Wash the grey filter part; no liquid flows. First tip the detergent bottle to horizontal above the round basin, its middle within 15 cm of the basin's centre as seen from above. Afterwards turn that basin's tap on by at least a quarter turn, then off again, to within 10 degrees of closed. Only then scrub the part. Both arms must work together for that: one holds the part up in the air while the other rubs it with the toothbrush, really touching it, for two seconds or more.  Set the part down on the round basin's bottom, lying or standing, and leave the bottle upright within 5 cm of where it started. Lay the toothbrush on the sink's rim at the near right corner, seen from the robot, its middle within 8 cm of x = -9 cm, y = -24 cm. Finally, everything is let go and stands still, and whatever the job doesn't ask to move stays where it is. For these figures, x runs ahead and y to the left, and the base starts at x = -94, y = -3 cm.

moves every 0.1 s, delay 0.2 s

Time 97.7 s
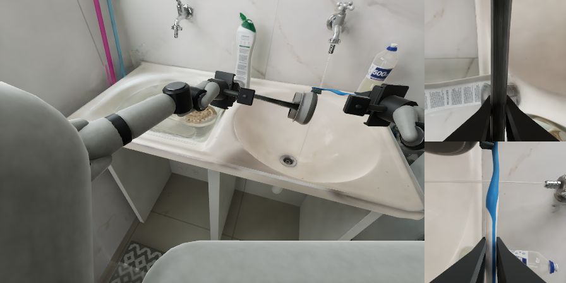C546 R601579374484529594511406531010e623525256 L523591398564546562480587456012e441557296

R506484502500499499491 L513502495507505508490
R505485501499498499491 L512503495506505508490
R504487498497497500491 L512501495506505507490
R503490496496497500491 L511501496506505507490
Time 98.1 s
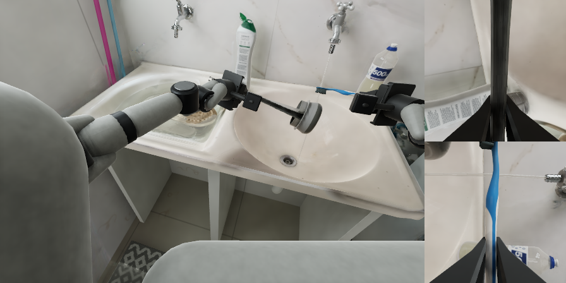C546 R603579374483532593511407534010e623522255 L528591397563546562469589466012e443556297

R502492495495497499491 L511503495506505508490
R501494495494497499491 L512503494506505508490
R501494494494496499491 L513502495507505508490
R501494494494496500491 L512502496507505508490
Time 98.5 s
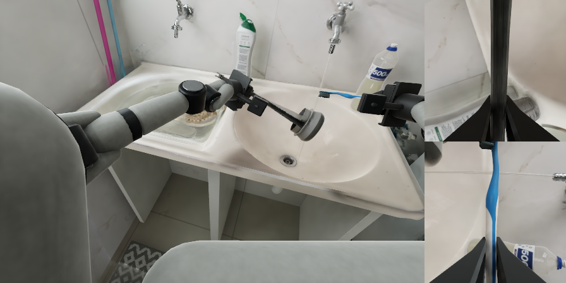C546 R604580370479540589510410543010e622517254 L533591395562546563459588476012e445554299

R502494494494496500491 L511502495506505508490
R501494494494496499491 L511502495506505508490
R501494494494496499491 L511502496506505508490
R500494494494496500491 L511502496507504507490
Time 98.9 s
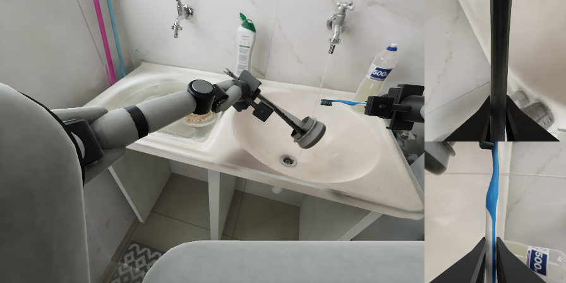C546 R605582366475551582507416554010e621514253 L538590394562546564449585488012e447553300

R501494494494496500491 L511502496507504508490
R501495494494496499491 L511503495506505508490
R501495494494496499491 L511502496506505508490
R500494494494496500491 L510502496506504508490
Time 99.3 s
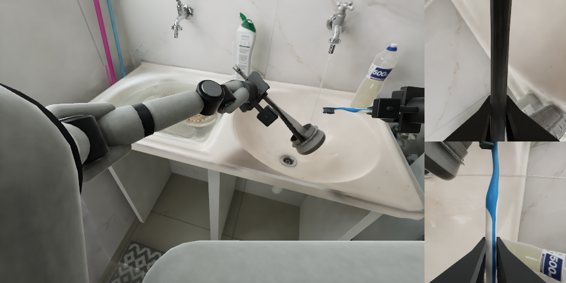C546 R606584362470560574504423564010e620511252 L542590393561546564441581499012e449551301

R501494494494496500491 L511503495506504508490
R501494495494496499491 L511503495506505508490
R500494495494496499491 L510503497507504508490
R500493496494496500491 L510503497507504509490
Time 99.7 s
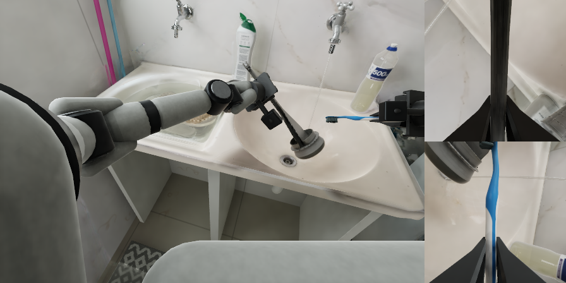C546 R606587357467569565501432573010e620509252 L547589391561545565434575510012e452550303

R500493496494496500491 L511503495506505508490
R501494495495496499491 L510501497506504508490
R500495495495495499491 L509502497507504508490
R501495495494496500491 L510504496507504509490
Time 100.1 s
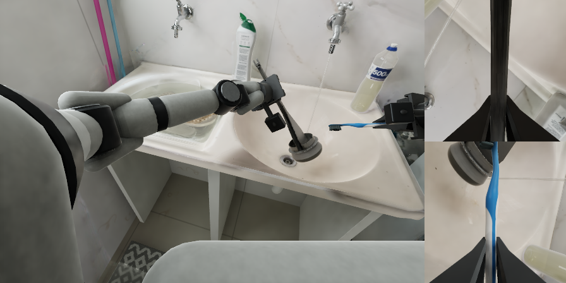C546 R607589353464576554498441581010e620509252 L552589390561545566428567521012e455548304

R500495496494496500491 L510504496506504509490
R499497494494495500491 L509502497506504508490
R499497495494496500491 L509503497507504509490
R499498495493496500491 L508505497507504509490
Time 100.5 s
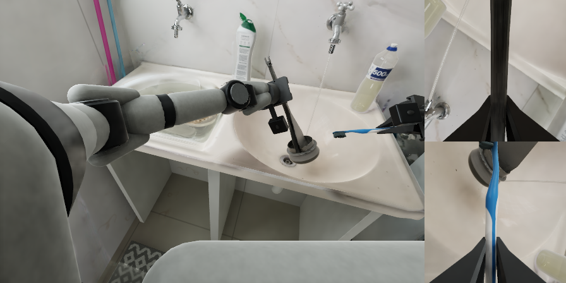C546 R608591349461581543493450586010e620508252 L556588389561543566424557532012e458546305

R498498495494495500491 L509504496506504509490
R499498495494496501491 L509503497506504509490
R498498494493496501491 L509503497507504509490
R498498495494495500491 L509504497507503509490
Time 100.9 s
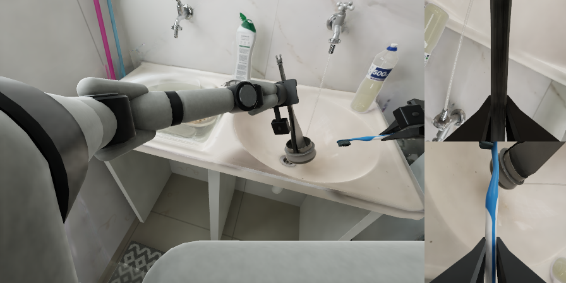C546 R609593344460586531488461591010e620509252 L561588388561543567422546542012e461544306

R498498496494495500491 L508504497507503509490
R499499495494496501491 L508503498507503509490
R498498495494496501491 L507503498507503509490
R499498495494496500491 L507504498507503509490
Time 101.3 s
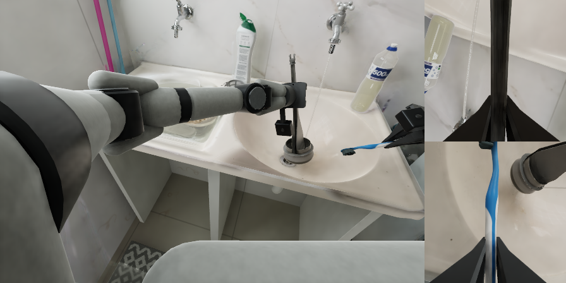C546 R609595340458589518483473595010e621511253 L566588386561541567421534551012e465543307

R498498496494495501491 L507504498506503510490
R498498495494496501491 L507504499507503510490
R498499495494496501491 L508503499507503509490
R499499495494496500491 L507504498507503508490
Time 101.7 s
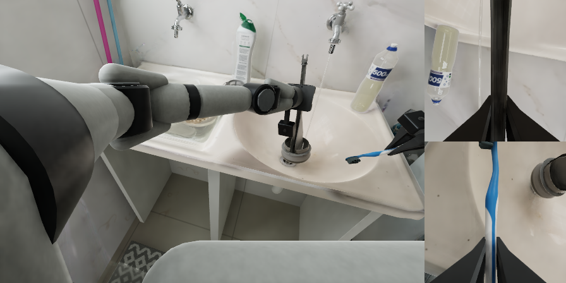C546 R610597335457590505479484596010e621514254 L570587385562541567422522558012e468541308

R499499497495496500491 L505505499506502508490
R499499497495496501491 L504506500505501507490
R499500498496497501491 L502508501504500506490
R499501498497497500491 L501510500503500505490
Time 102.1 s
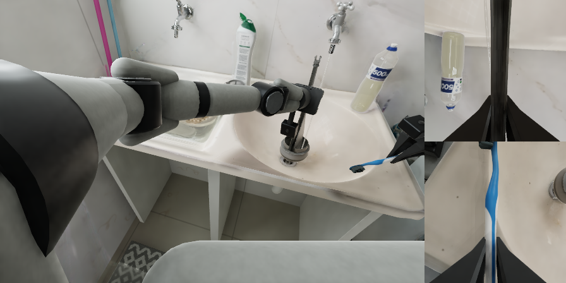C546 R610600331457590493474495596010e622517255 L574588384562540567424511564012e472539308

R498502500 L499512501502499504490
R499501502 L498514501501499503490
R500502502 L497515501
R499502503 L497516500
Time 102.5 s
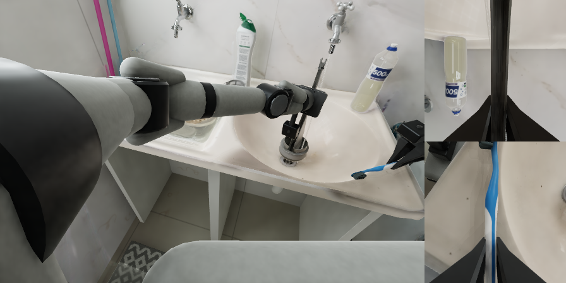C546 R610603329457589486471501596010e623520256 L577589384562540568424506565012e475539308

R499501504 L498512500
R499500505 L498510500
R499499505 L498510500
R498500505 L498511500
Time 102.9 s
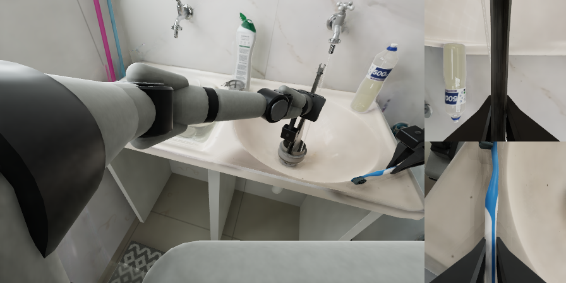C546 R611605327458589486471502596010e623521256 L577593384561541568424505565012e476541308

R498498506 L497510500
R498497506 L498508500
R498496506 L498509500
R498497506 L498510499
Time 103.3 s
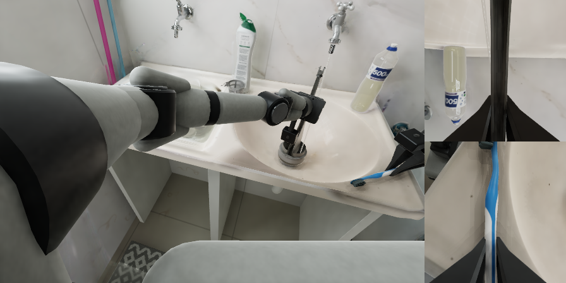C546 R611607327458589486471502596010e623522256 L577595384560541568424505565012e477542308

R499497505 L498510499
R498497506 L498508499
R498496506 L498508499
R498495507 L499509499
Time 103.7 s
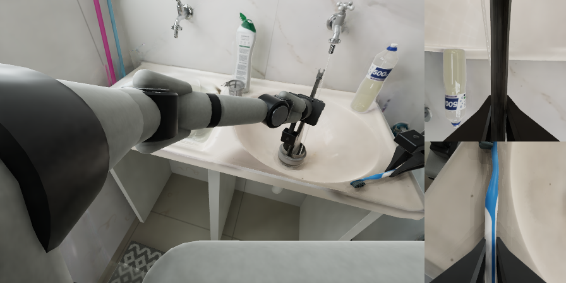C546 R611607327458589486471502596010e623522256 L577596384560541568424505564012e477543308

R498495506 L499510499
R499496506 L498508499
R499496505 L499508499
R499496504 L498509499
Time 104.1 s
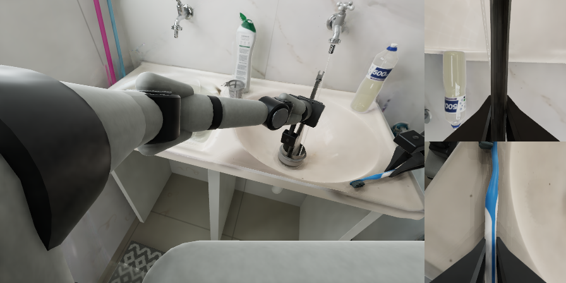C546 R611608327457589486471501596010e623522256 L578598384560541569424505564012e478544308

R500496503 L498508498
R500497503 L498507499
R500497503 L498507499
R500497502 L498507499
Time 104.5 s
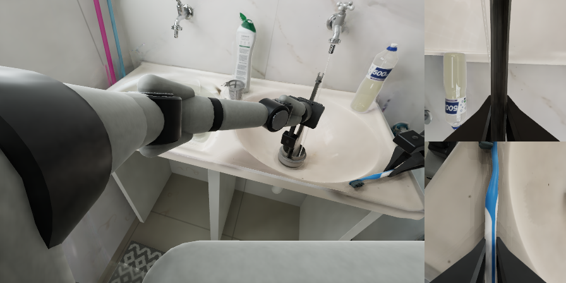C546 R610608327457589487471500596010e623522256 L578599384560541569424505564012e478545308

R500498501 L497506499
L497506499
L497507499
L497507499
L497506499
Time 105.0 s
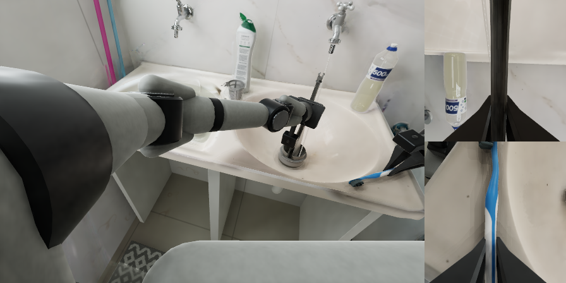C546 R610608328457589487471500596010e623523256 L578599384560541569424505564012e479545308

L497506499
L497505499
L497504499
L498504499
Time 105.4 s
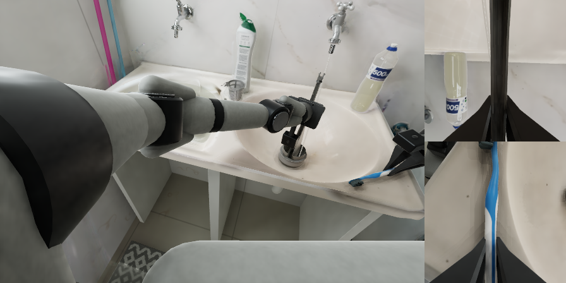C546 R610607328457589487471500596010e623523256 L578599384561540569424504565012e479545308

L499504499
L499503499
L499503499
L498503499
L498503499
L498503499
L498503499
L498503499
L498503499
R500499500499500500526 L498503499500500501540
R500499500499500500526 L498503499500500501540
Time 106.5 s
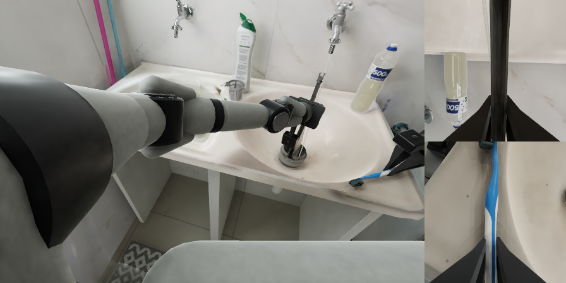C546 R610607328457589487471500596010e623523256 L578599384561540569424504565012e479545308

R500499499499500501520 L499500500500499500540
L501490505501499499520
R501500498 L501491503501500499506
L501491503
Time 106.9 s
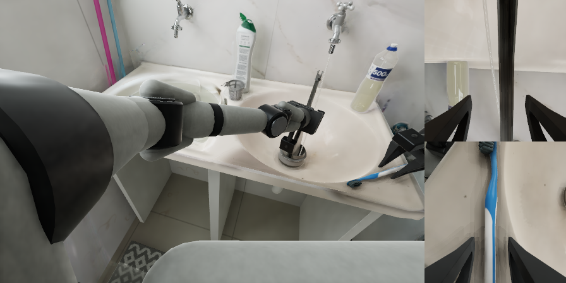C546 R610607328457589488471499596034e623523256 L578603382560542568424504565056e479546308

L501493502
L501496501
R501497500 L499496499
R500494500 L498496496
